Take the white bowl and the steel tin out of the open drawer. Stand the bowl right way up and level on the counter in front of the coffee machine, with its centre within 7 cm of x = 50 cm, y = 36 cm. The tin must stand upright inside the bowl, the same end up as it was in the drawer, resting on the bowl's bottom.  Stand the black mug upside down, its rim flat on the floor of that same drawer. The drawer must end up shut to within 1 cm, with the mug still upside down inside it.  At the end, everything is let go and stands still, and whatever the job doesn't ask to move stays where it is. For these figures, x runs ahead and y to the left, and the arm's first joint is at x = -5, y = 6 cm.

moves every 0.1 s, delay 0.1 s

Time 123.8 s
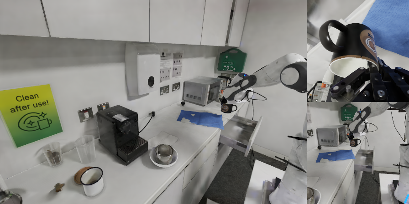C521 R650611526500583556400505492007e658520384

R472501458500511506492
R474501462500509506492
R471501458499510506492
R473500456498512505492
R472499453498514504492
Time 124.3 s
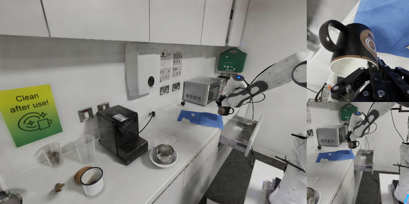C521 R639613518505582557400503505007e664518379

R480498460498511503492
R481497460499512502492
R481497458499513502492
R478498454499515501492
R484498461499511501492
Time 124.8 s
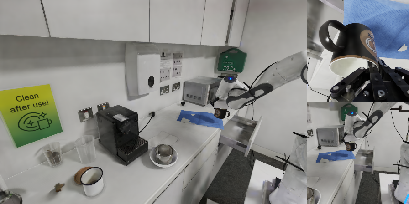C521 R627613508512583555402500521007e665517375

R484497461499512500492
R484497460500513500492
R480497456500515500492
R485496463500512500492
R485496463500511499492
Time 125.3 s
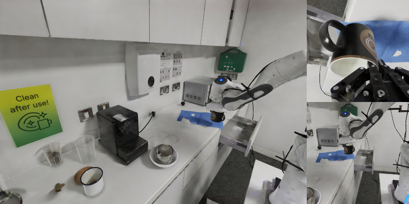C521 R615615497519583552406499535007e663517373

R484496463501512499492
R480496460501513499492
R485494467501511499492
R484496467500509499492
R484499466500509499492
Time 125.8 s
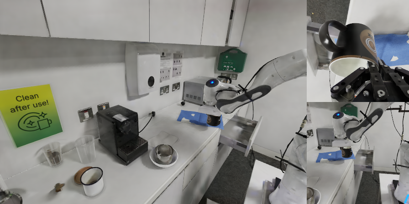C521 R605615487525583550411499546007e661517372

R480503462499510499492
R485503468499508499492
R484505467499506499492
R484507467499506498492
R481509463499505498492
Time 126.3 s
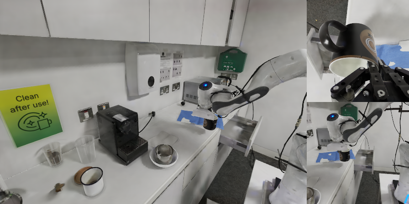C521 R596618477527583548414498551007e658517371

R487506469499505498492
R486507468500504498492
R487508469500504498492
R486508468500503498492
R489507471499503498492
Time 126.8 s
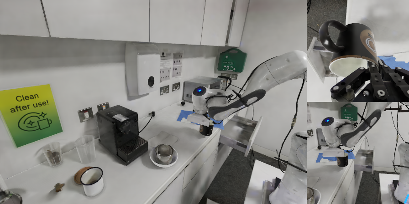C521 R586624467528583548415499552007e654518371

R495508477499503498492
R500509483500503498492
R504509487500503498492
R506509490500503499492
R507507492
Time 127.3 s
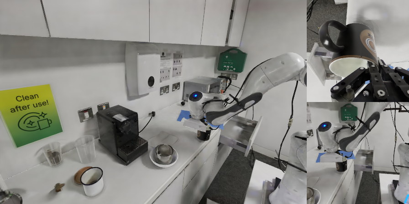C521 R582629462529583547415500553007e650518372

R507505493
R507505494
R507505494
R507505494
R508505494
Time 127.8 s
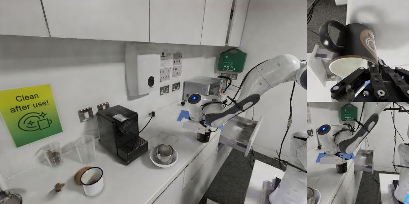C521 R581632462530583546416500554007e648519373

R508505494
R508505494
R508505494
R508505494
R508505494
R508505494
R508505494
R508505494
R503503497500500499520
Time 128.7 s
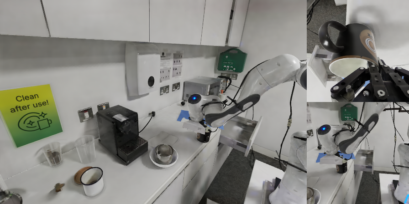C521 R582632462530583547416500554007e648519373

R499501500500500499520
R499501500500500499519
R500499500501500499510
R502476492501499498500
R503454484501497496500
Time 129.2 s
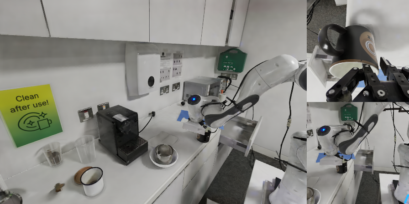C521 R581633461530583547416500554028e648519373

R504451480501493489500
R505456477500488482500
R506467477499486478505
R505475480499484475505
R505478483500484474505
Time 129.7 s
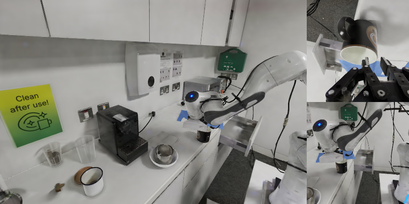C521 R579621454537577551411514543033e650518369

R504479486500483473500
R502479487500483473500
R501479487500483473500
R503481488500485473500
R504482488500486472500
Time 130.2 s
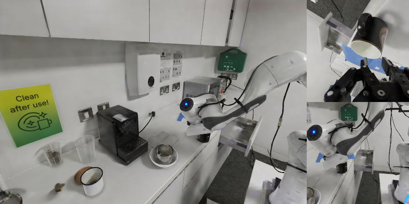C521 R579616447547565559412541525035e647519368

R507486489500487471500
R508488490500488471500
R509490490500488470500
R509491490500489470500
R510491489500489470500
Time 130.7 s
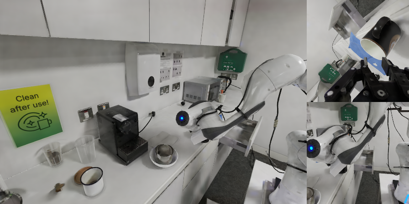C521 R581615442556549567427568511035e641520367

R510491489501489470500
R510490489501489470500
R511490489501489470500
R512490488501489470500
R512490488501489470500
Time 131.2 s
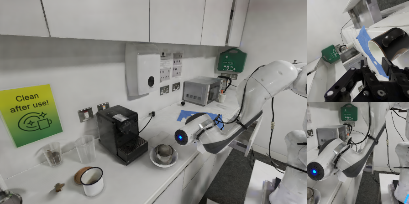C521 R583616438559530575453588502035e634523367

R512491489501490470500
R512492490502491469500
R511493492502493469500
R510495493503494469500
R508497494503495469500
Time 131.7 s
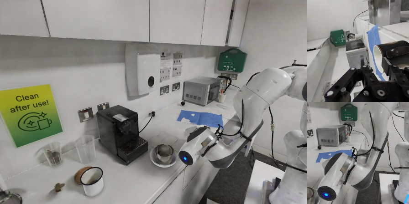C521 R586618434558510581485599498035e627526365

R508497494503495468500
R507498494504496468500
R506497494504496468500
R505497494504496469500
R505497493504496469500
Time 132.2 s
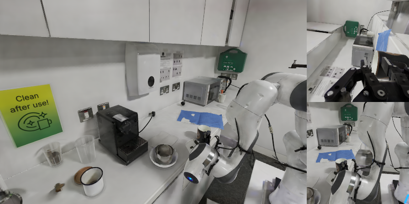C521 R589622431553489584521598499035e618532365

R504496493504496469500
R504496493505496469500
R503496494504496469500
R502496496503497469500
R500494498502498469500
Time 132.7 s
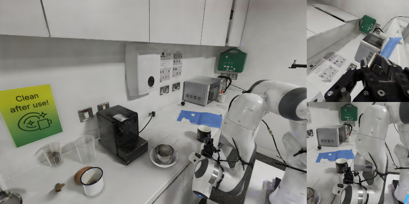C521 R591626430541471587555584502035e610538364

R498493500502499469500
R497493502501499469500e493508503
R497493502501499469500e494506503
R498493503501500469500
R499494503501500470500
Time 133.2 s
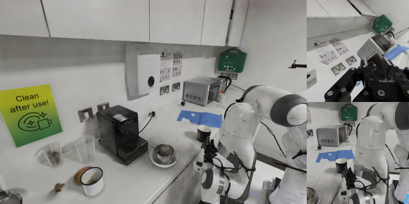C521 R590629430526461588581558502035e605543364

R499494504501500470500
R499494504501500470500
R499494505501501470500
R499494505501501470500
R499494505501501470500
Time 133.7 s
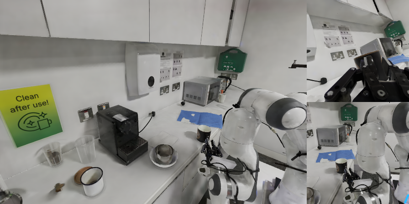C521 R590632431511457590597526501035e603546364

R499494505501500470500
R500492504501500479500
R500490504502500487500
R500489504502501493500
R499488504502501496500
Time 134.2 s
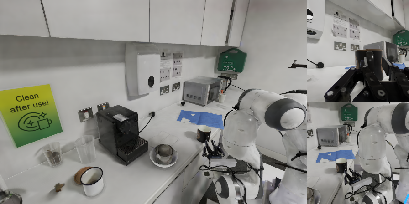C521 R590633432500457590600502501035e603546364

R499488504
R499488504
R500488503
R500489502
R500491501
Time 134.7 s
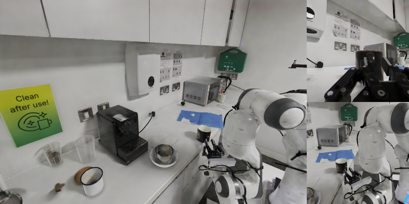C521 R589632433500456590600499500035e603546365

R500494500
R500497499
hold
hold
R500502499
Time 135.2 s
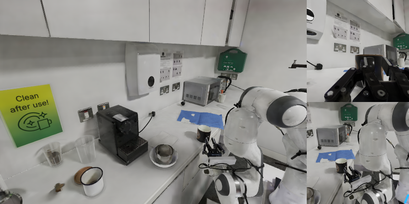C521 R590630433500455589600500500035e604545365

R500502499
R498502506506500500500
R497503511511500501500
R497504515514500501500
R497508512512500501500
R496510510512499502500
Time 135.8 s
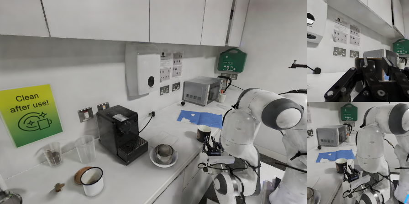C521 R590628436500448585600498499035e601548366

R496509508511498502500
R495508509511498502500
R496508509511499502500
R496507509512499503500
R496507508511498503500
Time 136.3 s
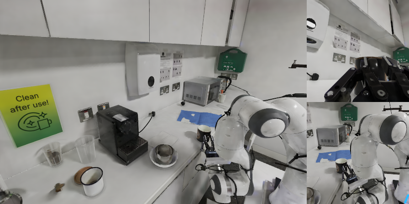C521 R589629440500438579600498499035e596556368

R497508506508498503500
R497508503506498502500
R498507501504498502465
R498505500503498502465
R499504500503498502469
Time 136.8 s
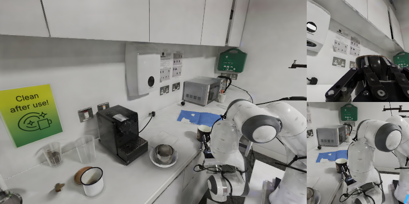C521 R589630441499435576600498499021e593561369

R499504500503498502479
R499504500502499502482
R500504500501499501482
R500504500500500501482
R501504500
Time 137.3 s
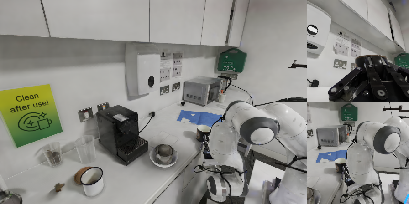C521 R588630441499432574600499501018e592563369

R501504500
R501504500
R501504500
R501504500
R501504500
R501504500
R501504500
R502504500
R502504500
R502504500
R502504500
R513482497497499506490
R524461494495497512490
R535443494494496518490
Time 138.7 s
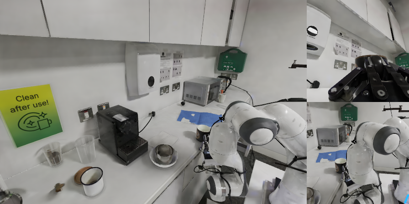C521 R589629441500433574600503503018e594560369

R544426495493495523490
R538436497494497518490
R541448507494498520490
R545461515495498523490
R538472514496499518490
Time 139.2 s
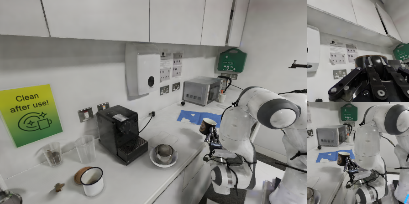C521 R599614441510437577596527509018e604545369

R540477521497500520490
R541479525498500522490
R534481520499501518490
R537481522499501520490
R539481525498500523490
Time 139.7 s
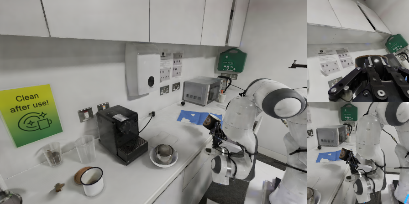C521 R609611450523442578587548510018e612538372

R533483519498499518490
R535481521498499520490
R537481524498498522490
R529482519498498518490
R533481523498498520490
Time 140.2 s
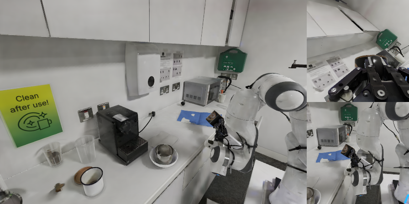C521 R620610458537450579572569510018e619533375

R535482526498497522490
R529483520498497517490
R533483522498497519490
R535483523498497522490
R529485517498497518490
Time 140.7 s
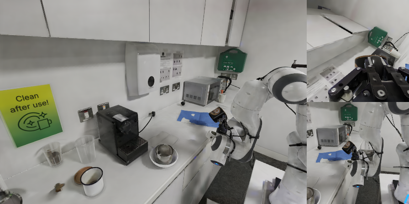C521 R629608468546460580553584511018e629527377

R532484519498497519490
R535484522498496522490
R528486516498497517490
R532486518499497519490
R534488520499497522490
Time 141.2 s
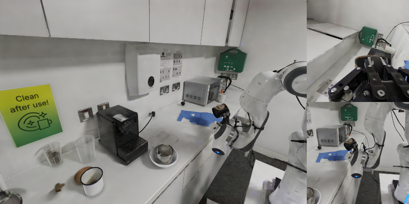C521 R639606477553472580532594511018e641522377

R527490515499497518490
R530491517499498519490
R532493519500498522490
R525494513500498517490
R528496516500499519490
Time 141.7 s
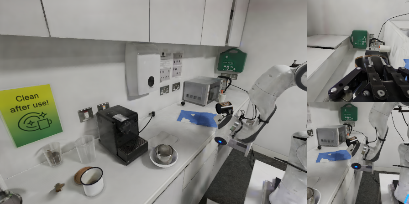C521 R650606485558485580508599513018e651519376

R529499519501500521490
R521498515501499517490
R524500519502501518490
R526504521502501521490
R519502517502500516490
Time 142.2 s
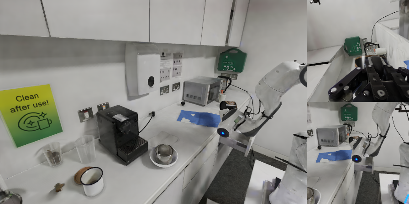C521 R661610493564499577482597516018e658518376

R523504519502502517490
R524508521503503519490
R518506517502502515490
R522509520502503517490
R523512523503503519490
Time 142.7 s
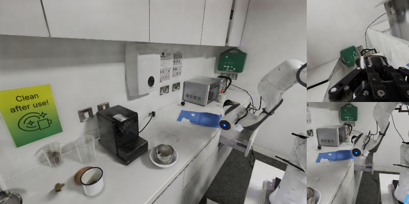C521 R669613498567510574464591521018e659518378

R518509519502502515490
R521510521503503516490
R523513524503503518490
R517510520502502514490
R521511522502503516490
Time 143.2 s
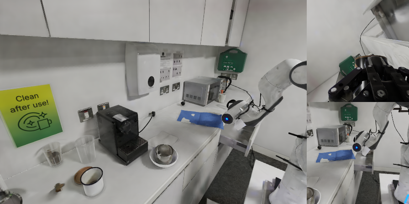C521 R679619505568522570445579528018e659519381

R522513524503503519490
R517510520502502515490
R521511522502503516490
R522514524503504518490
R516511520502502515490
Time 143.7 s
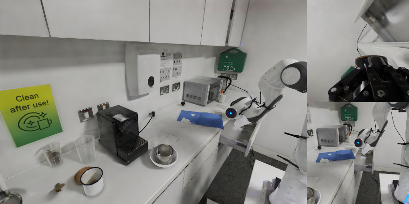C521 R688624513566535567431563535018e657521387

R518515521502503515490
R519520523502504517490
R516519521502504515490
R518524522502505515490
R517529523502505515490
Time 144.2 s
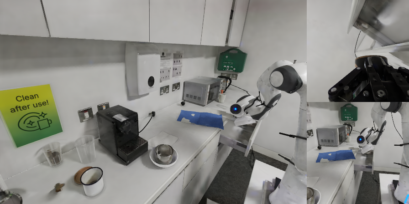C521 R697631519562545564422546543018e655525396

R516531523502505515490
R516535524502506515490
R515537524502506514490
R513539525502506514490
R508530521501504511490
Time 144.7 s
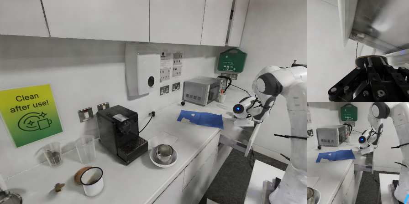C521 R705645526559554560420529552018e653533409

R508530521501504511490
R508531522502505512490
R511534523502505513490
R509526520502504510490
R510528520501504510490
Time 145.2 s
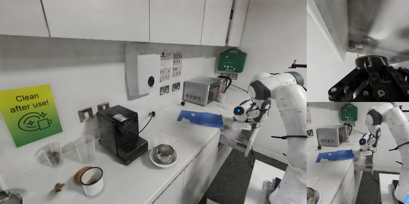C521 R711659532556560557422517560018e654543421

R509530521502504511490
R509533523502504513490
R507526520502503510490
R507528519502502508490
R505531518502501507490
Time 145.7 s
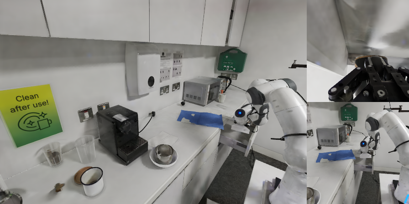C521 R716672536553566554425506566018e659554430

R504534518501501506490
R502527516501499505490
R501525514501498503490
R500520513501498502490
R499516512500497501490
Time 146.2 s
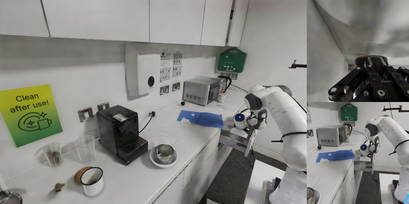C521 R718686539551568553428501569018e663564436

R499512511500496500490
R499508510500496500490
R499504509501496500490
R498502507501497500490
R498500506500497499490e512499500
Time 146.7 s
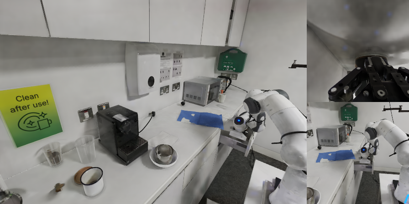C521 R719693541550568553427500569018e665570438

R497502504500497499490e512499500
R497505503499496499490
R497506501499496499490
R497505500498496500490
R496504500499497500490
